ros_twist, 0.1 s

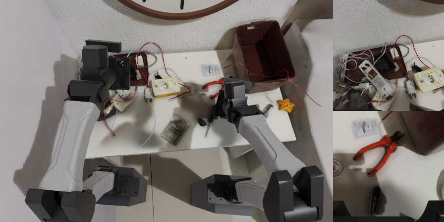R 306 -184 69, 57 -8 -82, -13 -99 0, 42. L 335 227 225, 74 0 -67, -1 -100 -2, 74. Camera -25 31 855, 38 2 -93, 7 -100 1

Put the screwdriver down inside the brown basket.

right_twist: {linear: {x: -0.024, y: 0.065, z: -0.030}, angular: {x: -0.01, y: 0.07, z: -0.09}}
right_gripper: {position: 0.038}
left_twist: {linear: {x: 0.000, y: 0.000, z: 0.000}, angular: {x: 0.00, y: 0.00, z: 0.00}}
left_gripper: {position: 0.074}
